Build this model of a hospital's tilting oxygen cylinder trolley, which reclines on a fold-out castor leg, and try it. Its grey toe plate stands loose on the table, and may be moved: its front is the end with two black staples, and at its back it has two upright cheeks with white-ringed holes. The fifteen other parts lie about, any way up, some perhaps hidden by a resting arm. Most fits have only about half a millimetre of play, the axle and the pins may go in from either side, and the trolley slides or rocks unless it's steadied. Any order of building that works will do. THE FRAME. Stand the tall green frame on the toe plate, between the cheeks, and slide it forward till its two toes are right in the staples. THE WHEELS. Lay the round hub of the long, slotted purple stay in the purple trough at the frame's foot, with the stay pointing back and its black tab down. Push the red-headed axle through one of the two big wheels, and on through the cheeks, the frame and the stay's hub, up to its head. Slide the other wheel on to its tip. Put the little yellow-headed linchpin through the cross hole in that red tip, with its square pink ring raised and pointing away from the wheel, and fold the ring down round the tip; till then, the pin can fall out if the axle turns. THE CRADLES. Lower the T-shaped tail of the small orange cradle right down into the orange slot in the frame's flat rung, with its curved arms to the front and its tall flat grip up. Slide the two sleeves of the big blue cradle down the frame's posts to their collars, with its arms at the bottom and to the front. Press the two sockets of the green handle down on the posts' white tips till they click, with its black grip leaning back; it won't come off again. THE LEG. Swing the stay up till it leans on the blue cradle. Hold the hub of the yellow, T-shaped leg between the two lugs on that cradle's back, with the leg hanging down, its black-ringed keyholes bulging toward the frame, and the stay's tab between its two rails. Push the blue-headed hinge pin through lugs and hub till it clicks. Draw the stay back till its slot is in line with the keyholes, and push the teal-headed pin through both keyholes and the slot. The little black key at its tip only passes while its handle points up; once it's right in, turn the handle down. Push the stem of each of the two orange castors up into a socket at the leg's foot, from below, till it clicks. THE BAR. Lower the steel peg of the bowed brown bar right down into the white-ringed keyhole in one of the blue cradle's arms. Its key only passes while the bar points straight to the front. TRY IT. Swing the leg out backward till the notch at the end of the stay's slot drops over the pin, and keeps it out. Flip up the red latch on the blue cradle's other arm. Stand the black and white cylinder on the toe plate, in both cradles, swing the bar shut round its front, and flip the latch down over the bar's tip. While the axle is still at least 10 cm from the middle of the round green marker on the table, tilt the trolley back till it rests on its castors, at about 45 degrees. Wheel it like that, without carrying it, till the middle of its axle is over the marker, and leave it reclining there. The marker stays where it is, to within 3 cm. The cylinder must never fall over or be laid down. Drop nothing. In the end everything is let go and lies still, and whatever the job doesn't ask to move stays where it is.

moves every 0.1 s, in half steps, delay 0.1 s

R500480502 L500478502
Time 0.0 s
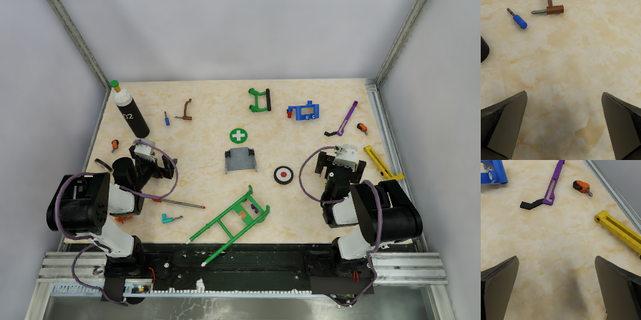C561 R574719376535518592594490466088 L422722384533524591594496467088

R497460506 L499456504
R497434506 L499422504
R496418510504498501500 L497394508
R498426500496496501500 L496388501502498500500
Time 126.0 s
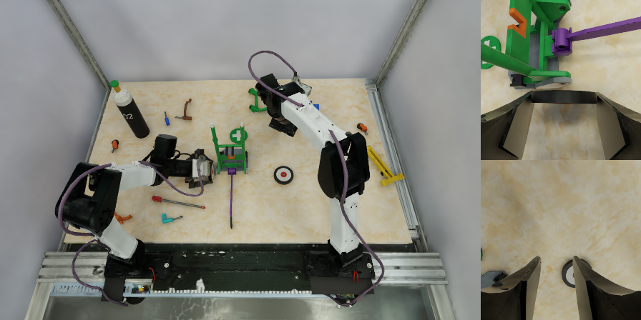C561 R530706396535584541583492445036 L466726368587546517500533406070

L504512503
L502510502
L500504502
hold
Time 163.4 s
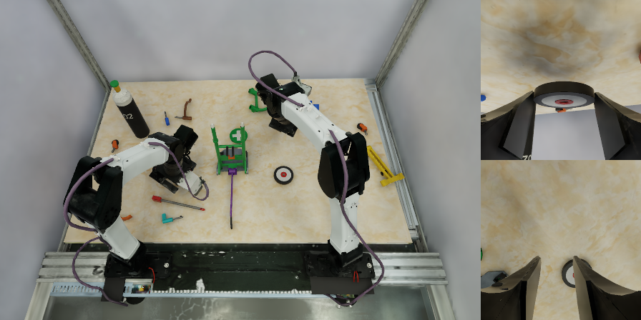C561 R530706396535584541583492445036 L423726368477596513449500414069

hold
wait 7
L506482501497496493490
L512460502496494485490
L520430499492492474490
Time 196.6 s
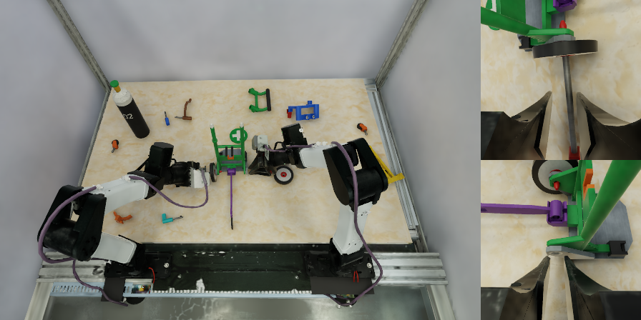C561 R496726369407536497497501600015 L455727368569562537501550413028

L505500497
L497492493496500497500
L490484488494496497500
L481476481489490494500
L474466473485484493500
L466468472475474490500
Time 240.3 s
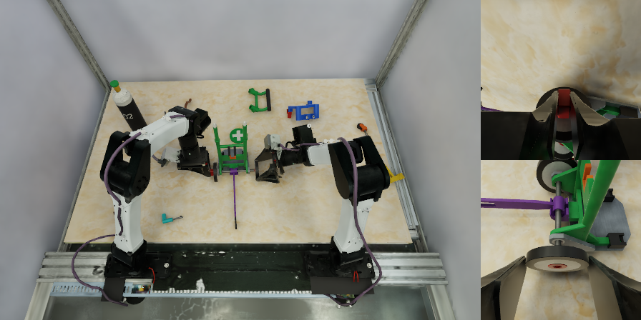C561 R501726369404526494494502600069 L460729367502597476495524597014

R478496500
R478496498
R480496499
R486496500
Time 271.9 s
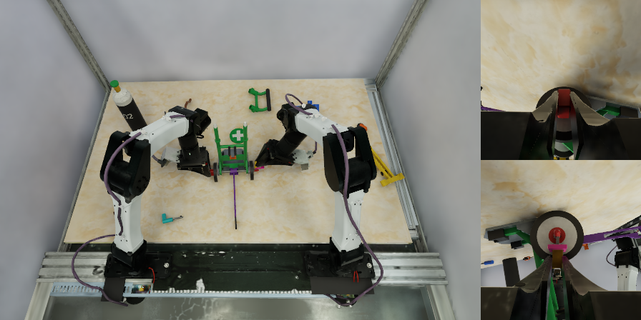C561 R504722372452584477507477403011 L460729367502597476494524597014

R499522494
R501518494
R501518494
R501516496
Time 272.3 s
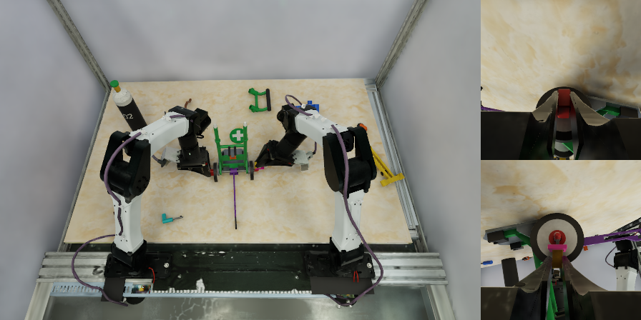C561 R504722371451584477507478403011 L460729367502597476494524597014

R501516496
R503514496
R503514496494500497490
R501514496494500497490
R501514496
R503512496
R502510498
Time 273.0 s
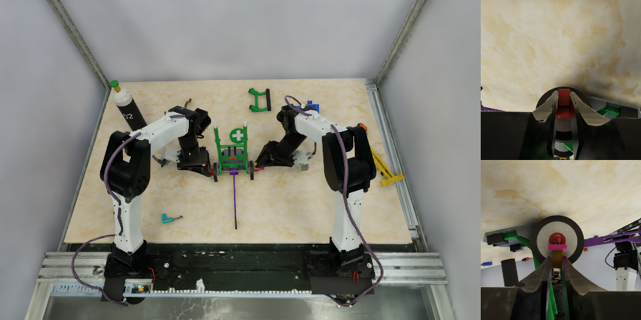C561 R504724371452584476507477403011 L460729367502597476494524597014

hold
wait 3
R500500500500500500490
R500500500500500500522
R500500500500500500522
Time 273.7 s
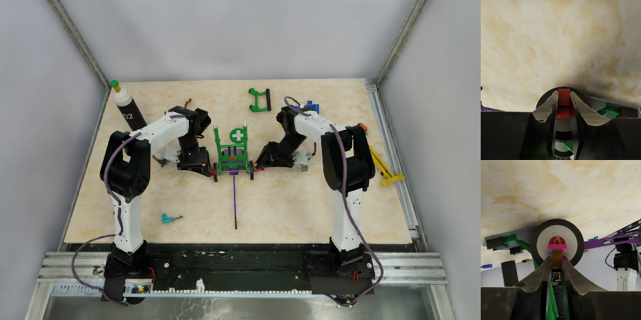C561 R504724371452584476507476403011 L460729367502597476494524597014

R500500500500500500520
hold
R499498504
R499498504
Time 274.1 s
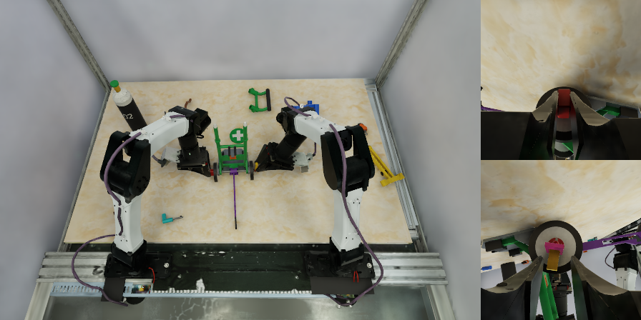C561 R505725371452584475507475403031 L460729367502597476494524597014

hold
R509492508
R517486509
R528476513503500496500
R534466514503498492500
R529472507503496480500
R523482496503494470500
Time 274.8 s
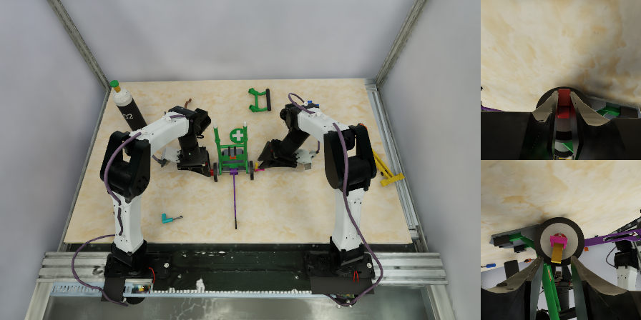C561 R508722373453585476506476403031 L460729367502597476494524597014

R514498488503494472482
R507506483502494478482
R498510486501496484486
R498506489502498490500
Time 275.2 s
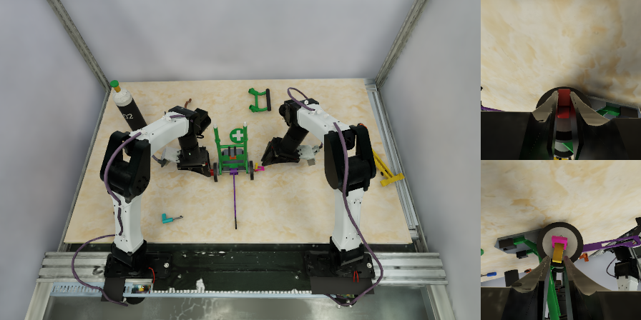C561 R510722373463590476507476403014 L460729367502597476494524597014

R499504492501500492500
R499502494501500494500
R499502494
R497500493
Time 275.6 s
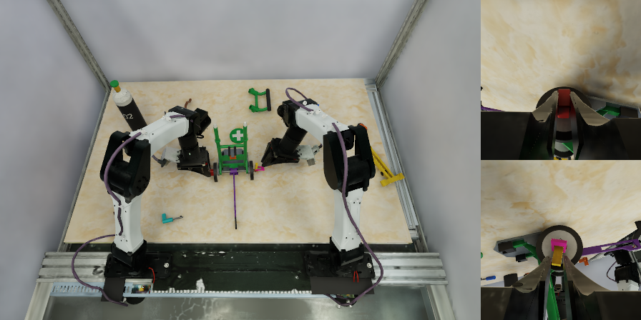C561 R510723373465590476506476403013 L460729367502597476494524597014

R497500493
R497500493
R499498494
R501498496
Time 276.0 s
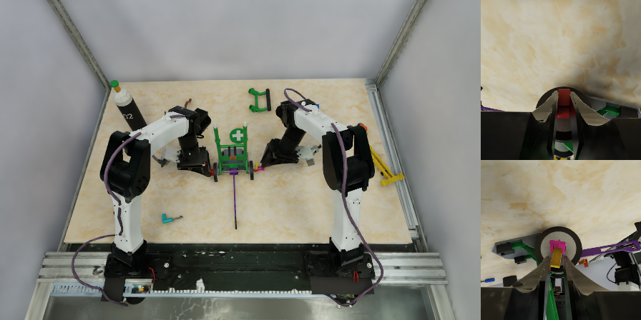C561 R510723372466591475506476403013 L460729367502597476494524597014

R500494500
R499492504
R499492504
R499492504
R499492504
R500494502
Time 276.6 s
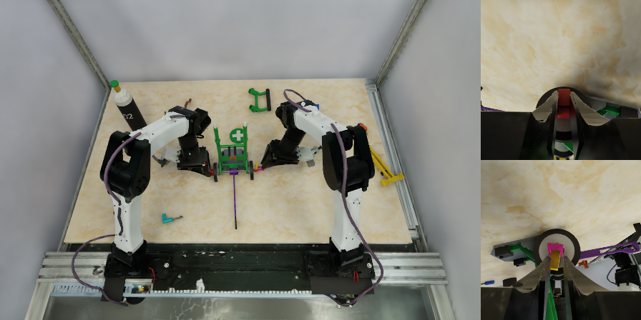C561 R510724371467591475506475403013 L460729367502597476494524597014

R500496502
hold
hold
hold
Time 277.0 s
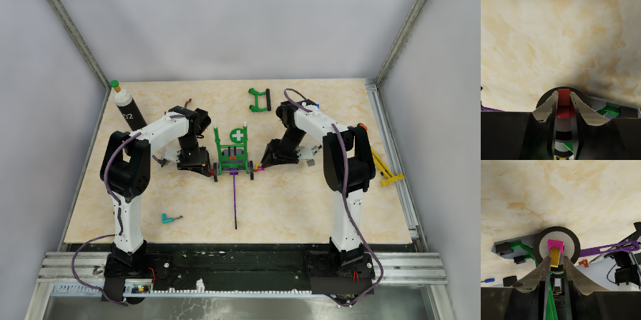C561 R510723372467591476506476403013 L460729367502597476494524597014

R498506500
R494510497
R498514498500500502500
R501518496
R503520496
R505520497
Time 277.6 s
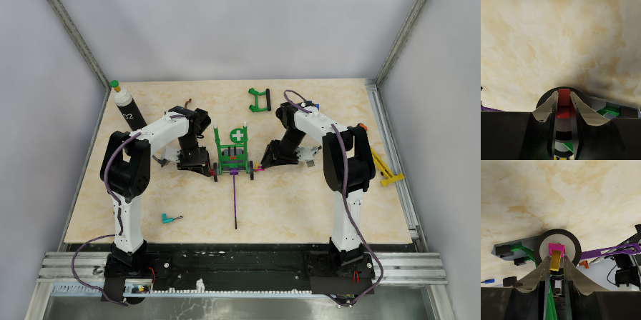C561 R510724371467591476506477403013 L460729367502597476494524597014

R503522496
R503522494
R501524494
R499522494
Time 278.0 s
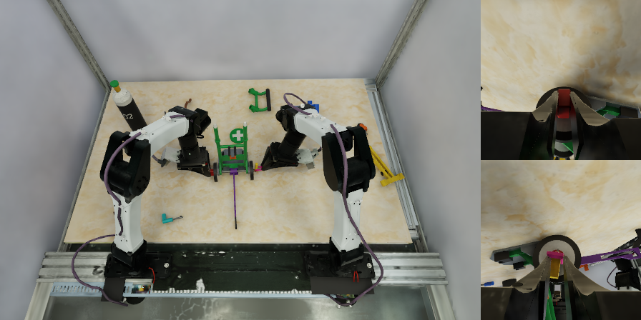C561 R510727370467591476506477403013 L460729367502597476494524597014

R497522495
R495522495
R491522494
R489524492
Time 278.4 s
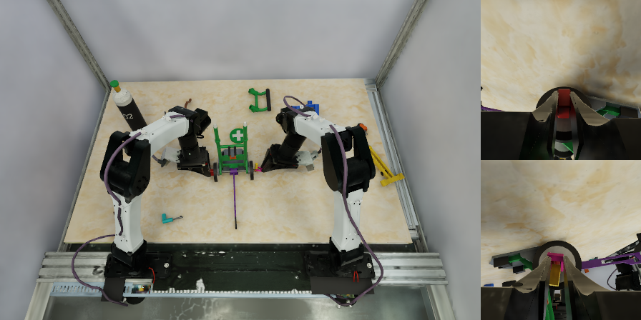C561 R510729370466591477506478403013 L460729367502597476494524597014

R485524491
R483524491
R483524491
R481526491494502501500
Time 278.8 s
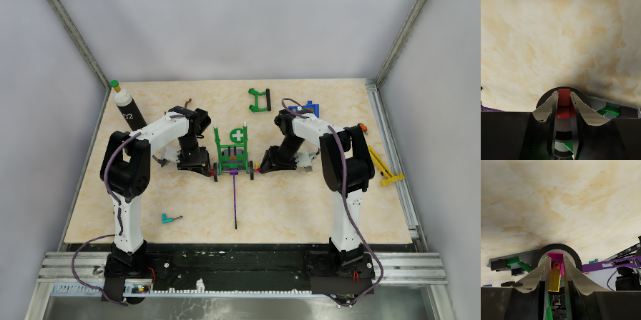C561 R509730370466591478507479402013 L460729367502597476494524597014

R481526491494502501500
R479526492494502501500
R483524493494502501500
R489524492492502501500
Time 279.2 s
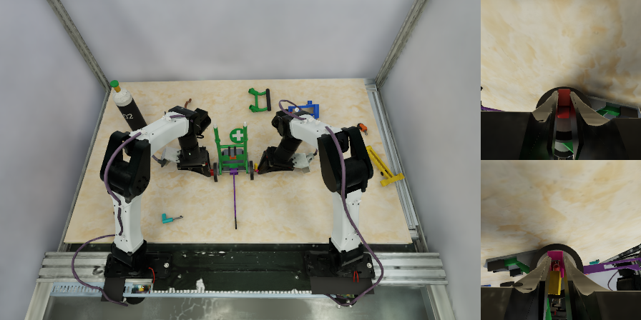C561 R506731370466592479507480402013 L460729367502597476494524597014

R493524493492502501500
R495524491492502501500
R495524493492502501500
R495524491492502501500
R495522491492500501500
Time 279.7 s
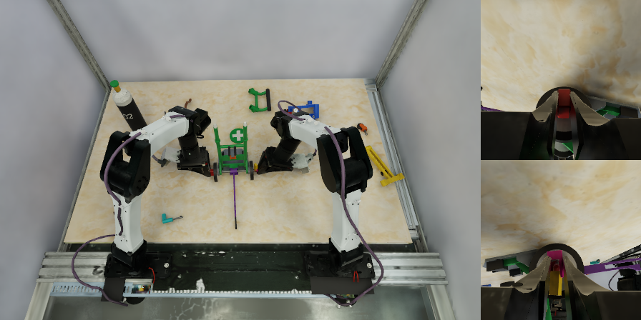C561 R506731369466591479506479402013 L460729367502597476494524597014

R497520491492500499500
R499514496
R498502500
R500494502
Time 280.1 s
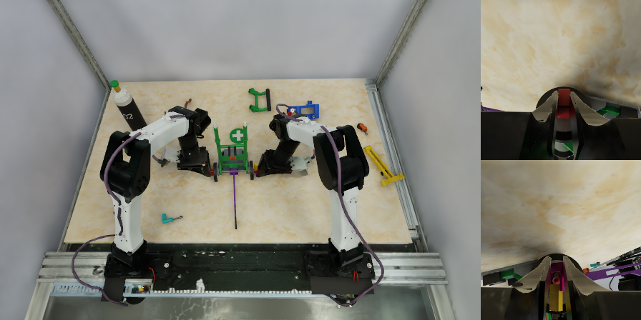C561 R506735368466591475506476403013 L460729367502597476494524597014

R500492502
R500492502
R500492502
R500492502
R500492502
R500492502
R500492502
R500494502
R512492504
R521492506
R530492505
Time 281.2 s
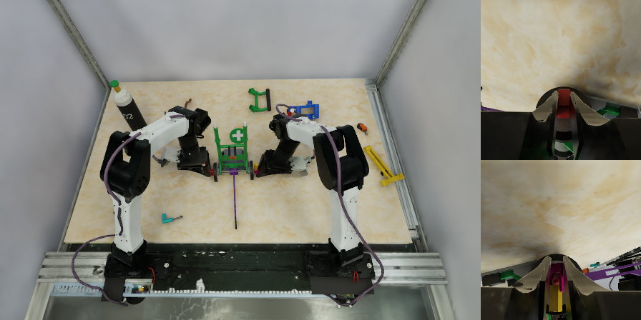C561 R506735368466591475506475403013 L460729367502597476494524597014

R530492505
R530490505502500500521
R528490505502500500521
R526488504502498500515
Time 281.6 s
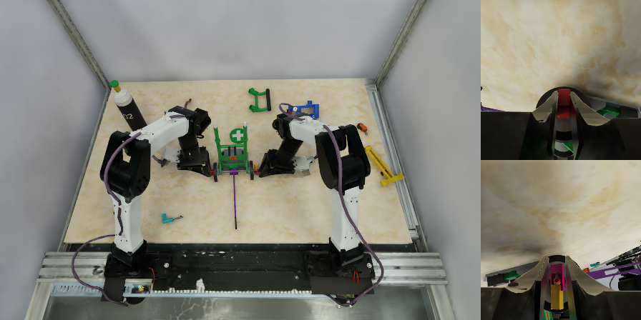C561 R508734369466591474505474403033 L460729367502597476494524597014

R528486505
R530484505
R523484506
R517484507506498501500
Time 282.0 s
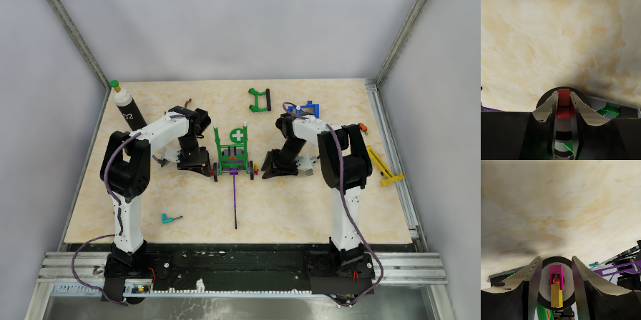C561 R511734368466590473505473404034 L460729367502597476494524597014

R511486506506498501500
R509486508506498499500
R509486506506498499500
R509486508506498499500
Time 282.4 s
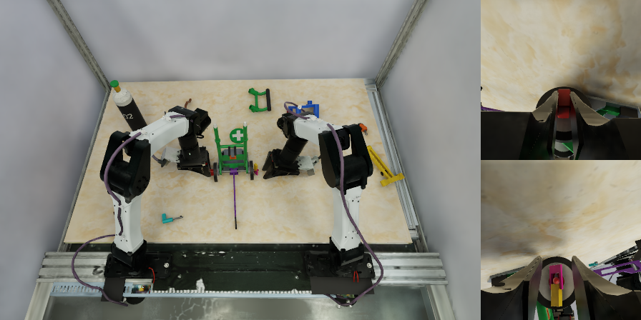C561 R512734368466590473505473404034 L460729367502597476494524597014

R509488508506498499500
R509494506
R508500503
R504504501
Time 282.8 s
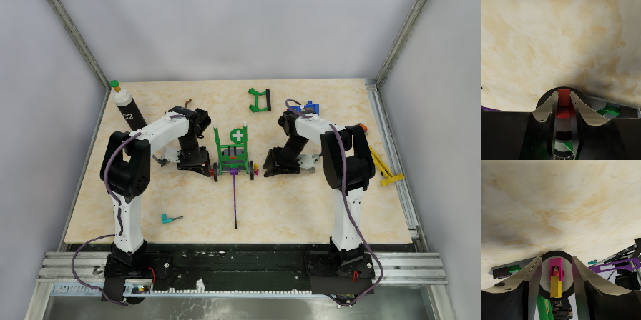C561 R512732369466591475506476403034 L460729367502597476494524597014

R502504498
hold
hold
hold
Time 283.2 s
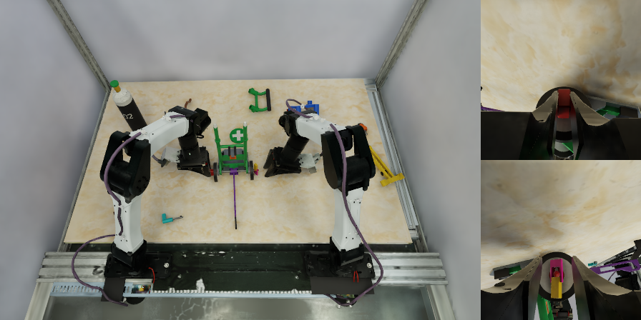C561 R513732369467591475506476403034 L460729367502597476494524597014

R499494504506494499500
R501486508512488498500
R501476516521480497500
R502468523527476496500
R504466525529476497500
R503470521527476494500
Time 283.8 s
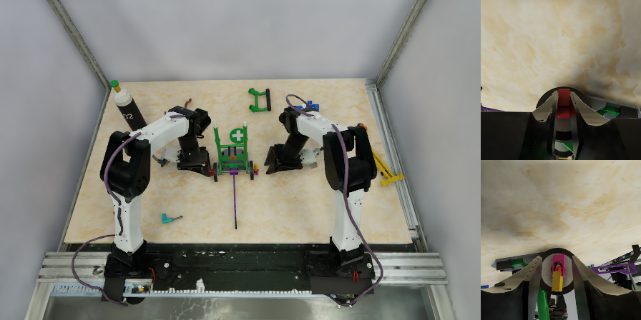C561 R514729372470593481513484402034 L460729367502597476494524597014

R500480512519482497500 L491502503
R497490506511486498500 L481502507500502500490
R494496501504492499500 L470504511
R492500499502494498500 L457504515500506500490
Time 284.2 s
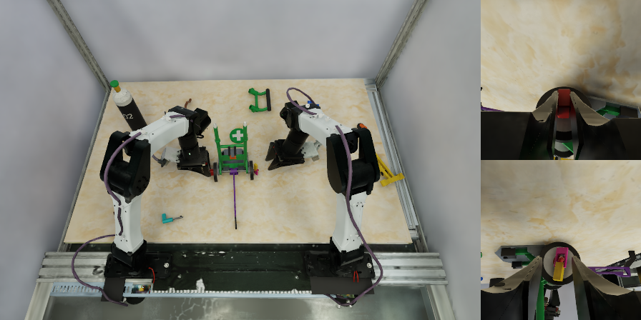C561 R515726374472595487519492402034 L460729367502597476495524597014

R492500501 L447504515500506500490
R490500498 L443504515500508500490
R492500501 L443506513500510502490
R494500501 L445506511498510502490
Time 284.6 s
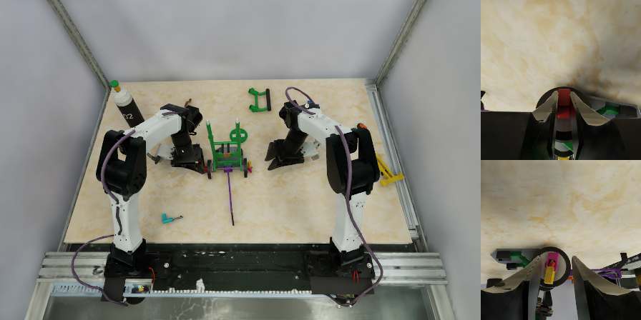C561 R514726374473595487521493403034 L454729370503597477496523597014

L446506507498512502490
L448506508496510499490
L459506503496510501490
R500504498 L465506502496508501490
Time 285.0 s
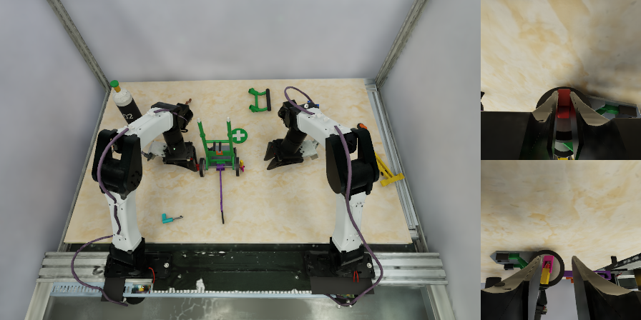C561 R514726374473595487522493403034 L447729373502598478499522598014

R500504500 L469506501496508501490
R500504498 L471506501496508499490
R500504500 L469506501494506501490
L471506503494506501490
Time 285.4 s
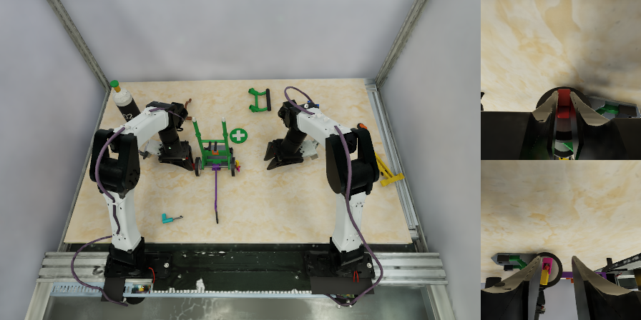C561 R514726374473595487522493403034 L443730374502598479502521598014

L471506503494506501490
L473504504496506501490
L477504502496504501490
L482504499
